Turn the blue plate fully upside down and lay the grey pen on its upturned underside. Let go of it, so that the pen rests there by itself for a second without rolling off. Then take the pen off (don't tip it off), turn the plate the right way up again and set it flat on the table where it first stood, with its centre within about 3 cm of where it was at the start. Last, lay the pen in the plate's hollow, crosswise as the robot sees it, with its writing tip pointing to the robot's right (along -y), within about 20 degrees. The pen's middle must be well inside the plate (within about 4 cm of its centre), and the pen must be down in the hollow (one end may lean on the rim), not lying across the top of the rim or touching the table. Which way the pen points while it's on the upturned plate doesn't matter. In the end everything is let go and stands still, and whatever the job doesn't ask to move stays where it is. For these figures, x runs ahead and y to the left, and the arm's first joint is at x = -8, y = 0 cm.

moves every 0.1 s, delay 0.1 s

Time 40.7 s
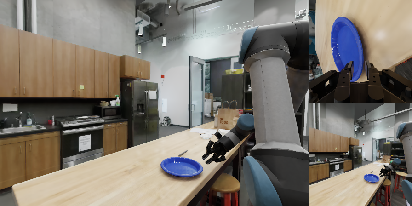C502 R571582447425566492565575504025

R502473531491507473505
R495491546488512472505
R491502552488515473500
R483511558490518475500
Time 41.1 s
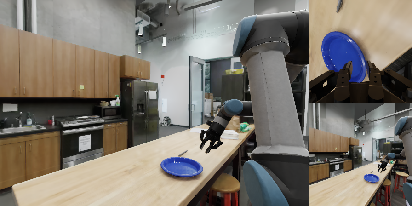C502 R571574459451586489587548489030

R481511557492519476500
R475510556496520477500
R472508554499521478500
R470506548502520481505
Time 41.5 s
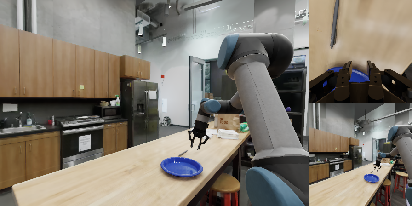C502 R564578480477597490591518463030

R471505542503518483505
R475503532504514487505
R478502526504512490500
R485501517503508494500
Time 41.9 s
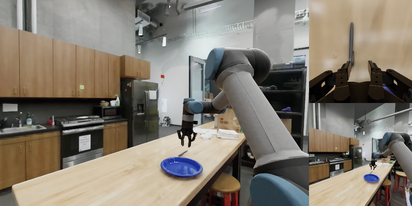C502 R553580494495600497583502445036

R489501513502506496500
R495500505501503498500
R498500502
hold
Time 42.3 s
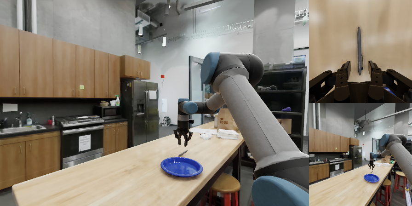C502 R550580498500600500579500439036

hold
hold
R503507504
R505514507
R508525511
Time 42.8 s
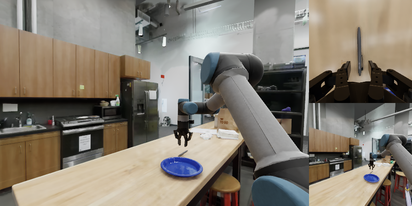C502 R550581499500600500579500439036

R510530513
R508528510
R505522505
R502513502
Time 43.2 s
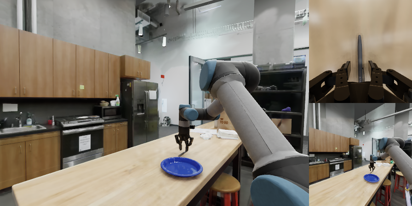C502 R553591502500600500579500439036

R502510501
R502505500
R502503500
R502502500
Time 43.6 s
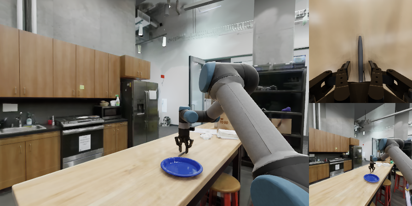C502 R553594503500600500579500439036

R502501500
R502501500500500500464
R502501500500500500464
R501501500500500500467
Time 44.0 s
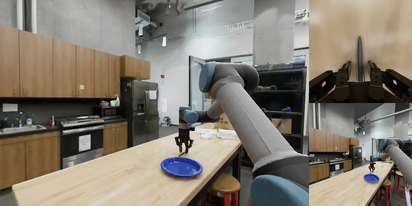C502 R553594503500600500579500439025

R501501500500500500482
R500500500500500500491
R500500500500500500491
R500500499500500500491
hold
R500491500
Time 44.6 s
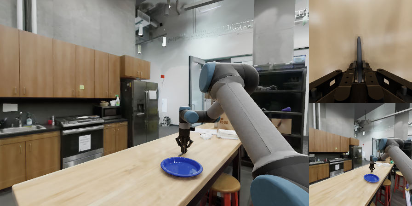C502 R553594503500600500579500439009

R500483500
R498466496
R496454492
R489451478
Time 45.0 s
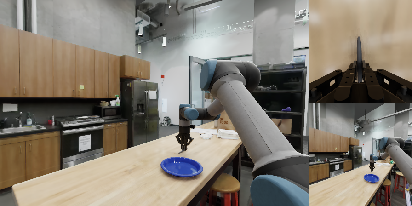C502 R553587502500600499579500439009

R484457466
R479472447
R477483437
R477493429
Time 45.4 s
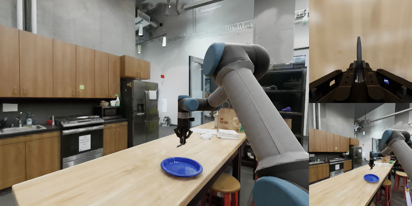C502 R548575487500600499579499439009

R479495428
R483499430
R486502434
R490510448
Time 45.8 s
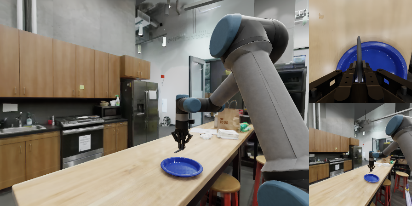C502 R541575461500600499579499439009

R493518459
R496529478
R498534489
R499531499
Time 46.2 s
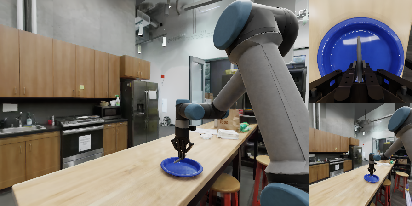C502 R539583448500600500579500439009

R499526499
R499517500
R499512499
R499505500
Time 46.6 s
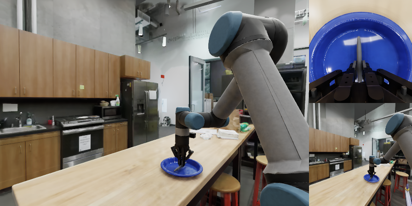C502 R539592447500600500579500439009

R499502499
hold
hold
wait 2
R499500500500500500523
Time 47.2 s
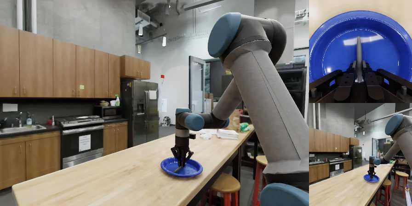C502 R539593447500600500579500439009

R499500501500500500523
R499500501500500500523
R500500500500500500511
R500493500
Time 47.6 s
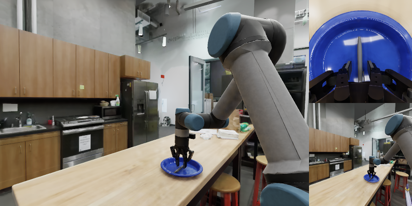C502 R539593447500600500579500439032

R500486500
R499471501
R498462500
R497455500
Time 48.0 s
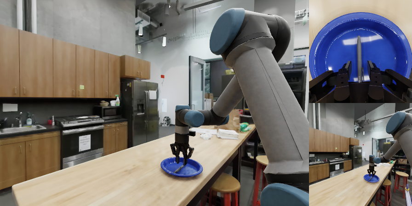C502 R539587447500600499579499439032

R497455498
R498460498
R498466497
R499477498
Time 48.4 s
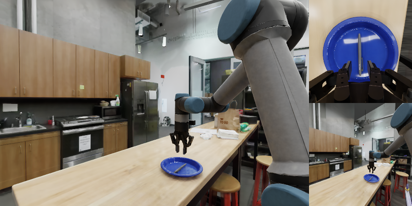C502 R538572446500600499579499439032

R499483499
R500491500
R500494501
R500497500
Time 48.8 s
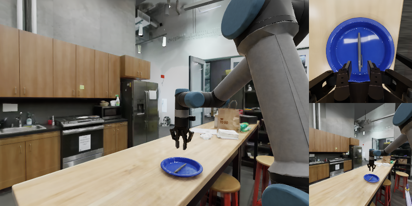C502 R538567446500600500579500439032

R500497500
R500498500
hold
hold
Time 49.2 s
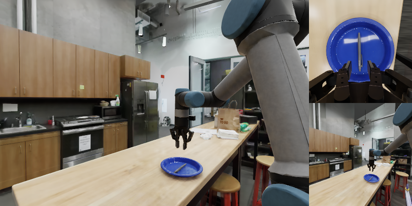C502 R538567446500600500579500439032

hold
hold
hold
hold
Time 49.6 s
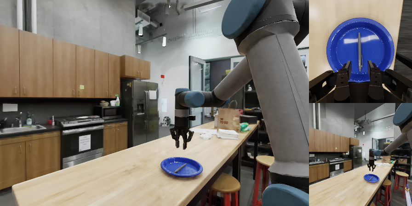C502 R538567446500600500579500439032

hold
hold
hold
hold
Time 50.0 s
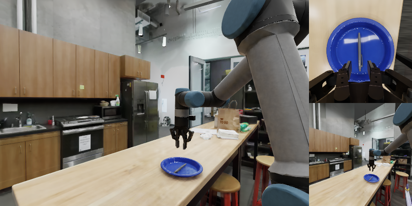C502 R538567446500600500579500439032

done
